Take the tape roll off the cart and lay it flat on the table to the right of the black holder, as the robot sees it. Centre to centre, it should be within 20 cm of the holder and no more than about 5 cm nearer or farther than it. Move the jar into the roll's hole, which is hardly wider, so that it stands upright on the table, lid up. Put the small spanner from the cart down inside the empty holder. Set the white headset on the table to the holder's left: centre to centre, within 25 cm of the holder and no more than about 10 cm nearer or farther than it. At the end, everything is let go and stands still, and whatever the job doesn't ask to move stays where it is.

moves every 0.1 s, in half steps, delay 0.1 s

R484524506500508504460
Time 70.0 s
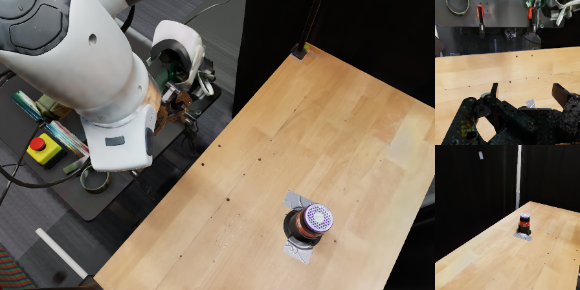C563 R473611314510597521565477573088e392523391

R468548513497514508460
R453570517495520511460
R442580520493524515467
R437580524493524515477
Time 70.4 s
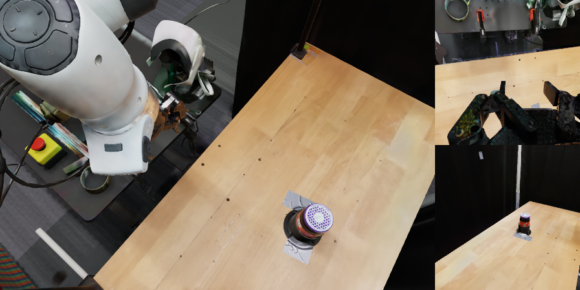C563 R469619315507597521571480567056e392523392

R436574525490524515486
R437572524489526514500
R435572522489526514500
R436572521489526514500
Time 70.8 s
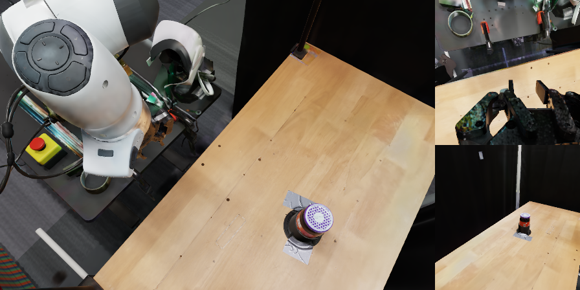C563 R460631318502598519580487559042e393524396

R435572520490526515500
R434572517490526515500
R434572517490526515500
R434572514494526513500
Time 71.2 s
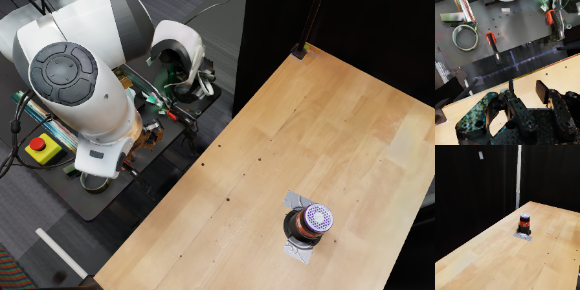C563 R450644321496598517588495547042e394524398

R434574514501526510500
R435574513503526509500
R434576510509526508500
R434578507513526509500
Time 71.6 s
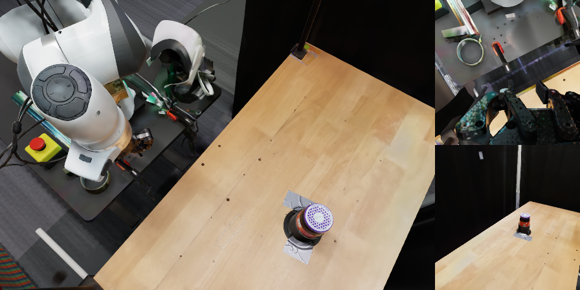C563 R441655324495598520593498536042e398523396

R432578506516526508500
R431578503519526508500
R430580502519526508500
R430580502519526508500
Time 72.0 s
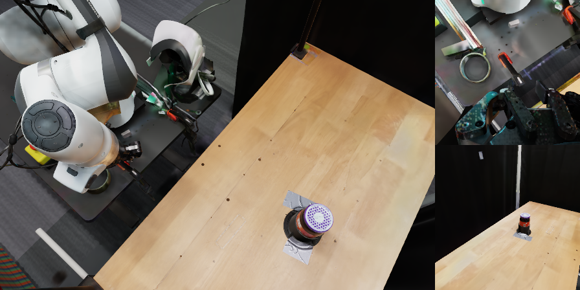C563 R433665326496596528597497524042e403520387

R432576499519522508500
R438566496517518506500
R448556492516516505500
R457546489512514503500
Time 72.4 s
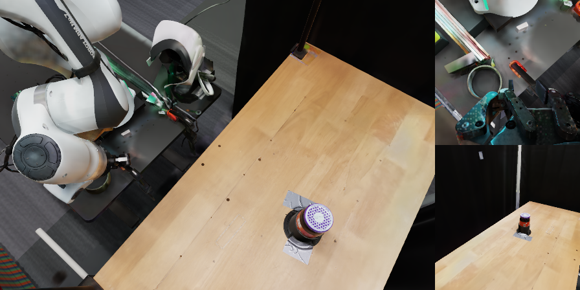C563 R424675327496593536599499513042e409519373

R466538490511512502500
R473530490509508501500
R478524490507508500500
R482520491506506499500
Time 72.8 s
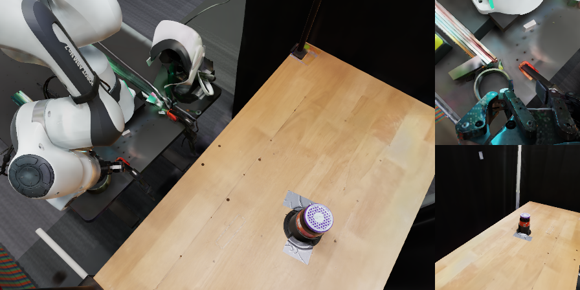C563 R420680327496591541600501507042e413520363

R482516491504506498500
R484516492504506498500
R484516492504506498500
R485512493504506498500
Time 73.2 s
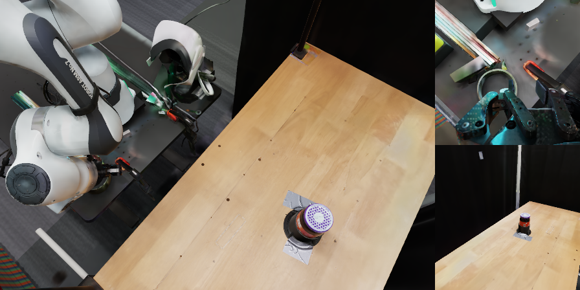C563 R418682327497590543600501504042e415521359

R491508492
R494504491
R497502491
R497500493
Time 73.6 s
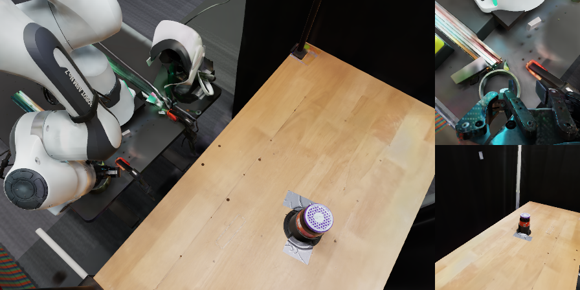C563 R417683327497590544600502503042e415522357

R497500493
R497500493
R498500496
hold
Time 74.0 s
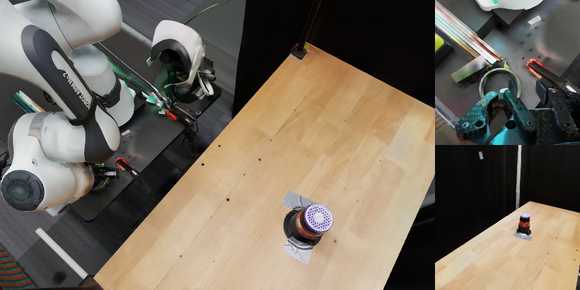C563 R417683326499590544600500503042e415522357

hold
hold
hold
R500518500
R499532502
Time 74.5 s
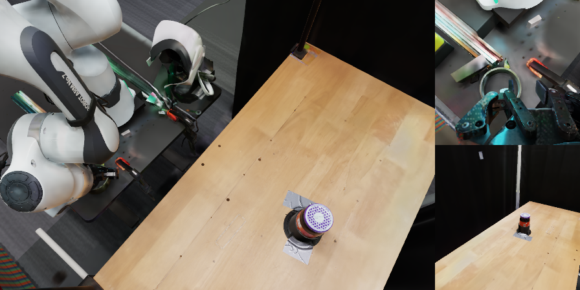C563 R417684326499590544600499502042e416523354

R497542501
R497544501
R500540500
R503534499
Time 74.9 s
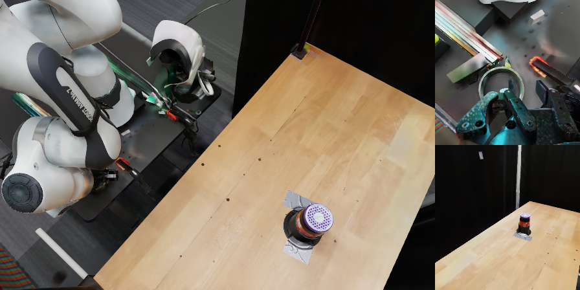C563 R416689326500590544600499502042e419524350

R506530499
R506526499
R506524499
R506520499
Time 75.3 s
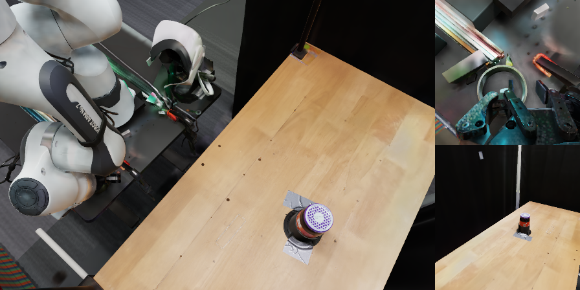C563 R416692326499590544600500502042e421527345

R506518499
R507512500500498500460
R507508500500498500460
R508504498500498500462
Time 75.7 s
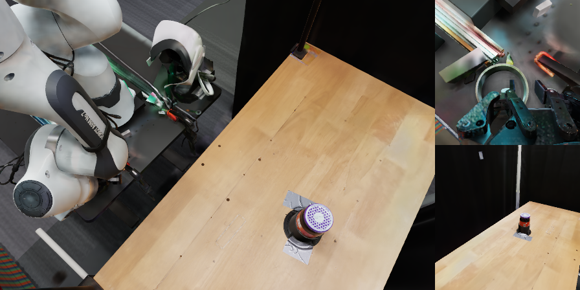C563 R416694326499589545600500502025e423528342

R507502497497498501471
R507502500497498501481
R507502500498498499490
R506502502500498500495
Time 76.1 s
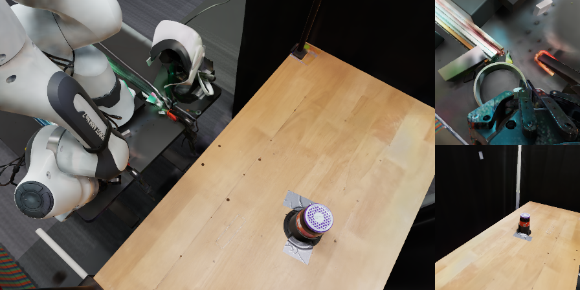C563 R416694326499590544600500503005e423528342

R503500502
hold
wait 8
R508458505
R515414507
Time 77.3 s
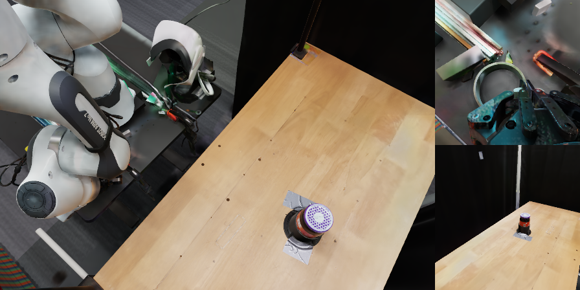C563 R417694326498589545600500504005e422526346

R544384498500496500496
R574366488498494499496
R592384483497490498496
R596408481497488501496
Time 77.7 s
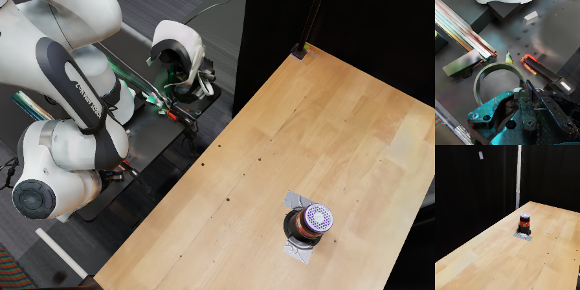C563 R424681323498590544600499507005e418523355

R588432478499486502496
R585448476501488503496
R583458471502488504496
R586460470504490505496
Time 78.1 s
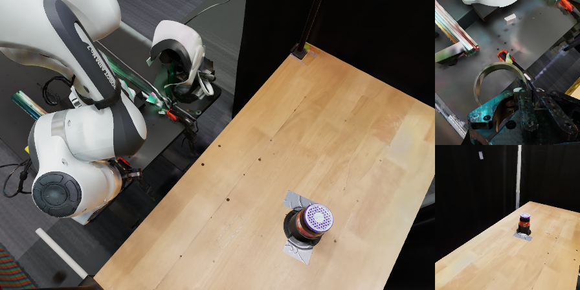C563 R439672319495591541599498516005e418521363

R588466467504490505496
R589472465504490505496
R588478464506490506496
R587486461506490506496
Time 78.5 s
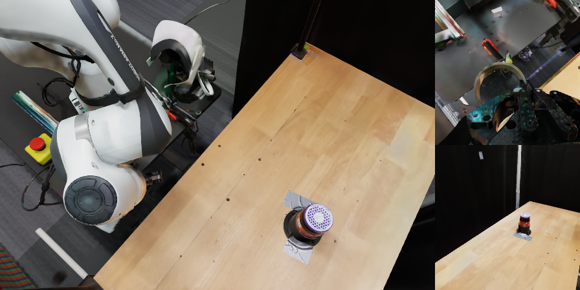C563 R451669314492591540597498522005e421521361

R587490458506490506496
R588494457507492507496
R588498457507492507496
R587500454507492507496
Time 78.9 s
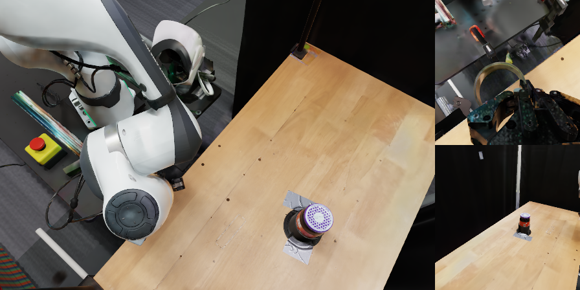C563 R464667308490591540596498529005e428524356

R587502454506490506496
R586504451506490506496
R586506451506492506496
R586508451506492506496
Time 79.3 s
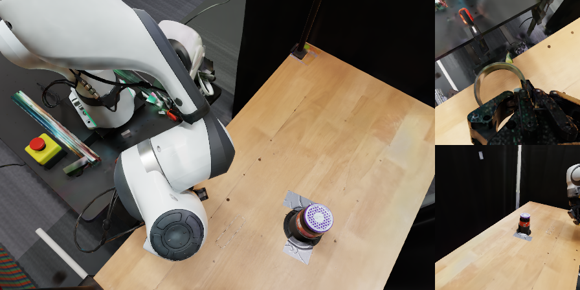C563 R477668301488591539594498535005e436528349

R588510449505492508496
R588512449505492508496
R586512448505492508496
R586512448505492508496
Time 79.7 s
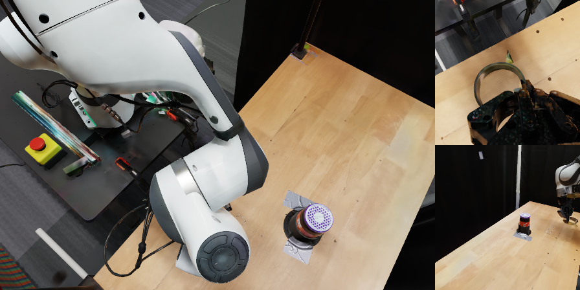C563 R490670294486591539592497540005e444534343

R584512447503492509496
R584512447503492509496
R584512445502492508496
R584512445502492508496
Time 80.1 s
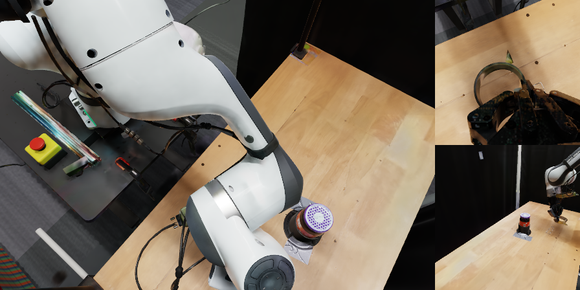C563 R504672286484591539589496545005e452543336

R582512443501490510496
R580512442501490510496
R581514441500490512496
R578516439500488512496
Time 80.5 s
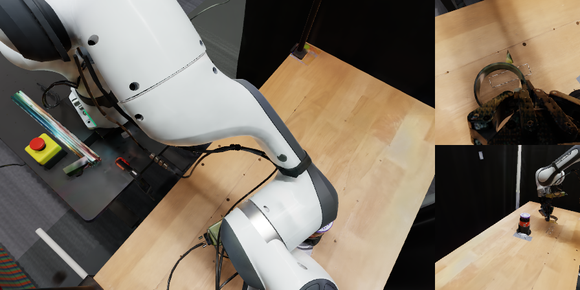C563 R517674280483590539587495549005e459553331

R572530440497488512496
R567542441497490512496
R558548447497492512496
R543540456497494512496
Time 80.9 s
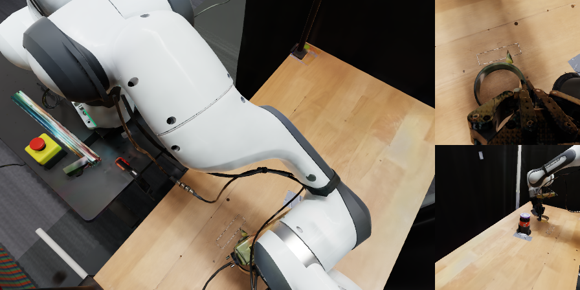C563 R527679274482590539585495552005e465564326

R528538464497496512496
R518534471497496512496
R511530476495498511496
R509526479495498511496
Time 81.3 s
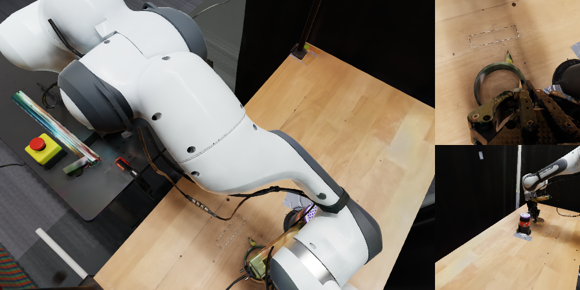C563 R532685271481590539584495554005e468576323

R504520483495498511496
R499510487495498511496
R497508491495498511496
R493508493495498511496
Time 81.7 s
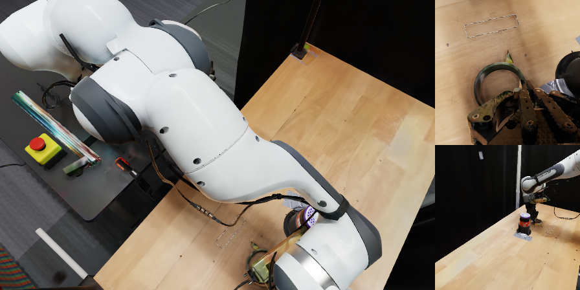C563 R533689269481590539584495554005e469581322

R493512493495500511496
R493516493495500511496
R492518495495498511496
R492518495495498511532
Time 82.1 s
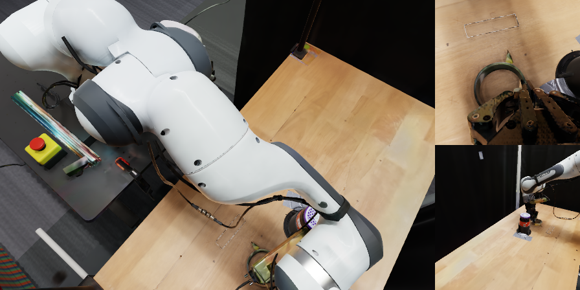C563 R533689269480590539584495554005e470582322

R492516495495498511532
R492516495493498510529
R493508493493498510519
R490506493493498510511
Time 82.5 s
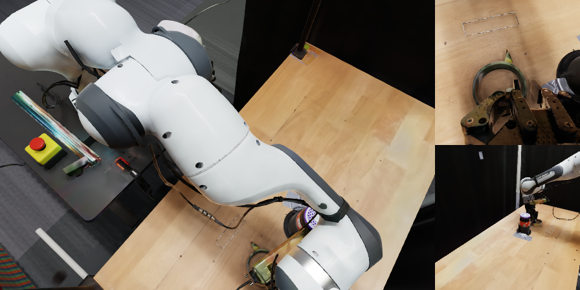C563 R533690269479590539584496554036e470584322

R490506493495500508500
R492504495496500507500
R491504496
R491504496
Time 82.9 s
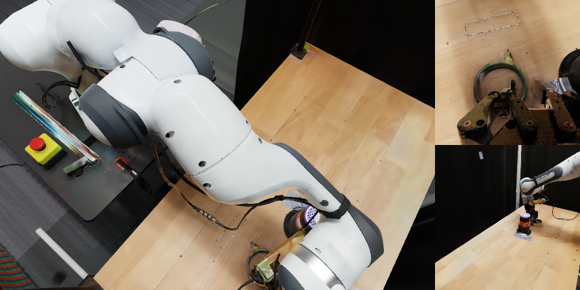C563 R533691269477590537584499554037e471584322

R492502497
R494502498
R496502500
R496502500
R497502501
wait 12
R499458502498498499500
R499414502496496495500
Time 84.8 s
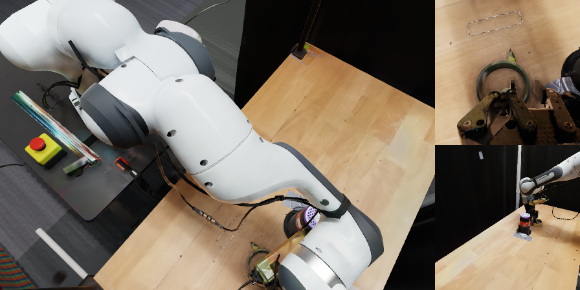C563 R532690268476590536584501554037e471582323

R501370503485490486500
R505334508475484476500
R498356518480486480500
R489352531476482478500
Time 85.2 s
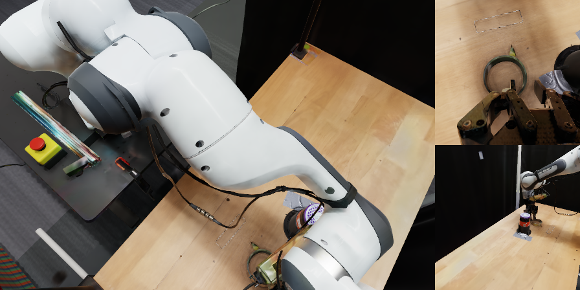C563 R535674264482595525582500558037e468569327

R484354535473478475500
R495362544468476472540
R504364557466474471540
R521402578475478476540
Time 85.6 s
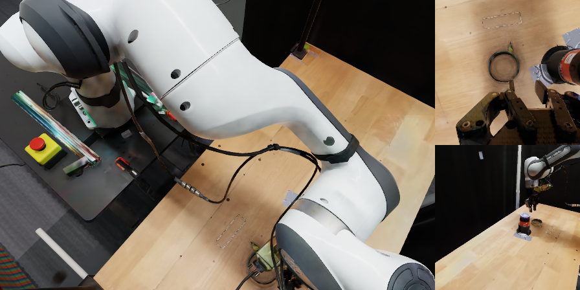C563 R538659264491599510577500564049e463553335

R533442593484480485539
R543474595490482489530
R551494588493486493522
R551500576495490492513
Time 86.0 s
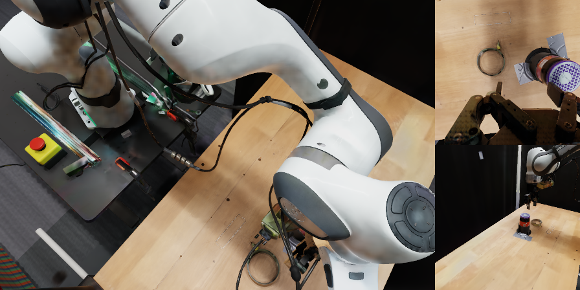C563 R545655277496600503571501571086e461544343

R549496565495492492500
R543492552495494492500
R538492541495496492500
R527490532496496495500
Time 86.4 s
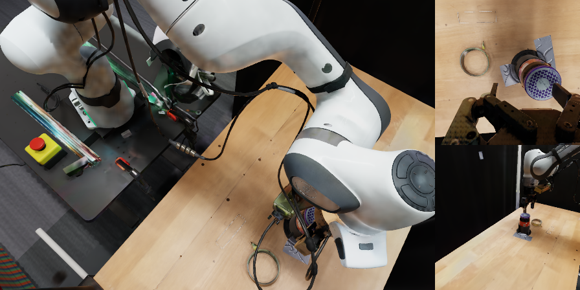C563 R550656282497600502569501572088e462544345

R525490528496496495500
R525488528498498496500
R526488526497498493500
R528488527497498493500
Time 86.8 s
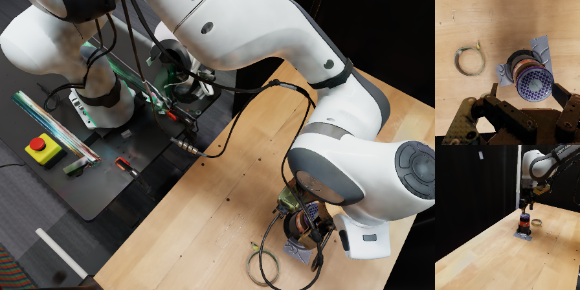C563 R553657285497600501568501573088e463544346

R528488527497498493500
R528488527499496494500
R524486525499498494500
R521484519499498494500
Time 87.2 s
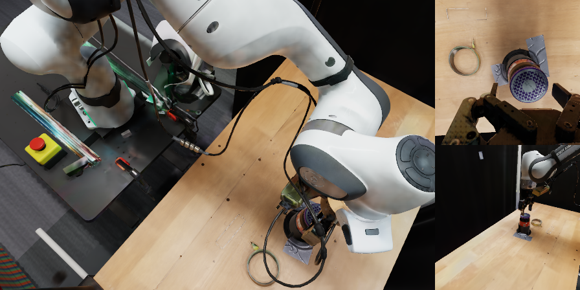C563 R554658287498600501568501574088e464545346

R519482515499498494500
R517482514499498494500
R517482514499498494500
R517482514499498494500
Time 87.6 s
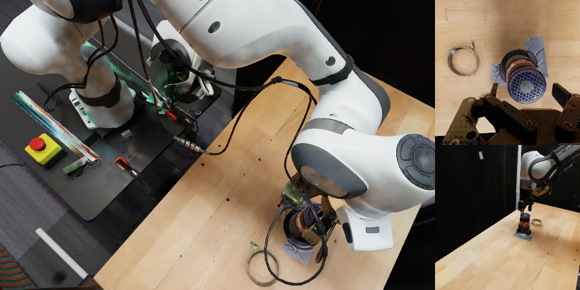C563 R555658287498600501567501574088e464545347

R512482510
R506484506
R499486502
R494490501
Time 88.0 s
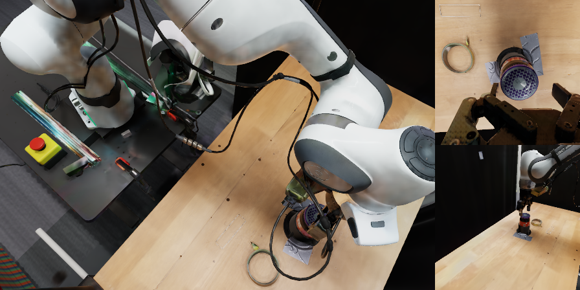C563 R557656289500600500567500574088e464545347

R493494500
R492498502
R492502505
R494502506
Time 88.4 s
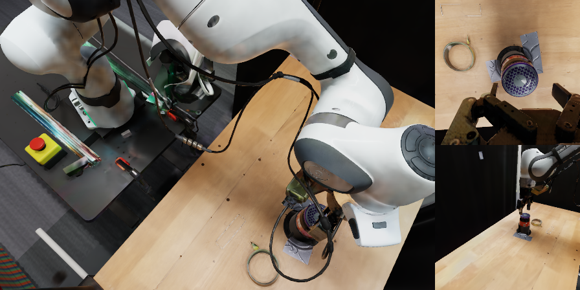C563 R557655288500600500567499574088e463544347

R494502506
R495500504
hold
hold
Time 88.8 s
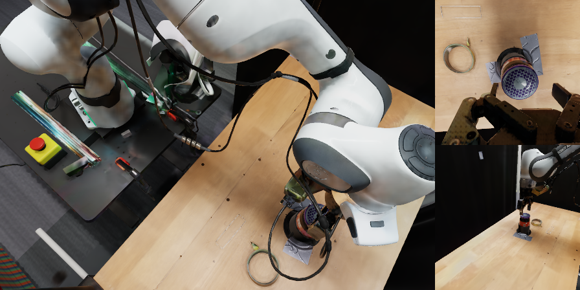C563 R556656289500600501567499574088e463544347

hold
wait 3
R499522494
R499542490
R499542490
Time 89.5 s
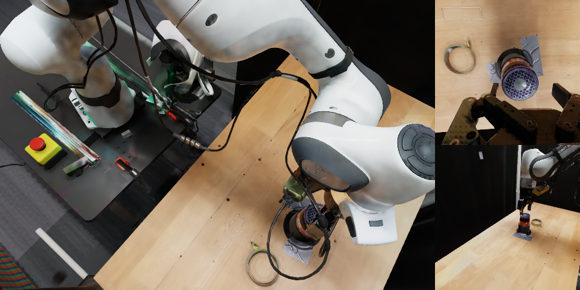C563 R556657289500600501567500574088e463544347

R503550488
R508552488
R509552489
R511548490
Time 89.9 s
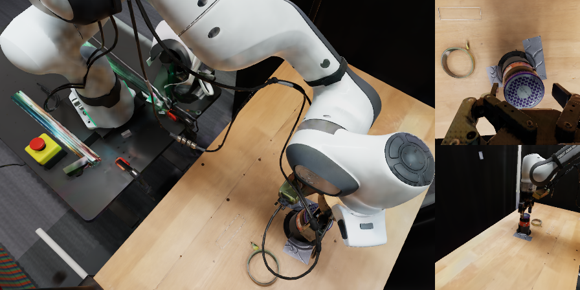C563 R555662289499600501567500574088e464545346

R511542490
R511532490
R511528490
R511528490
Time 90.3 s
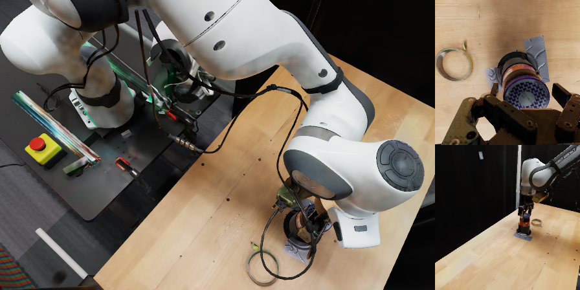C563 R555667289499600501567500574088e465547345

R509530489
R509530489
R509528489
R509522489
